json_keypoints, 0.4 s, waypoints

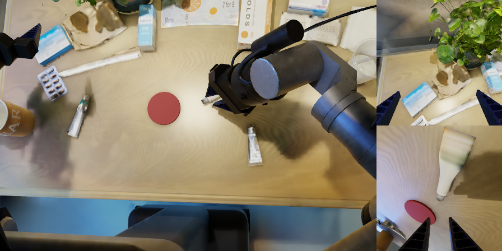R 321 -158 66, 7 48 -88, -67 -63 -40, 26. L 436 229 264, 80 -10 -59, -13 -99 -1, 103. Camera 154 -207 846, 13 13 -98, 1 -99 -13
{"right": {"points": [311.9, -214.7, 171.0, 336.1, -143.3, 75.0, 305.5, -171.8, 56.8]}, "left": {"points": [340.2, 240.9, 335.1, 428.2, 168.0, 263.4, 444.3, 290.3, 264.8]}}

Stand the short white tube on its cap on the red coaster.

{"right": {"points": [375.5, -229.7, 171.9, 376.1, -165.8, 66.6, 328.8, -194.4, 63.6]}}
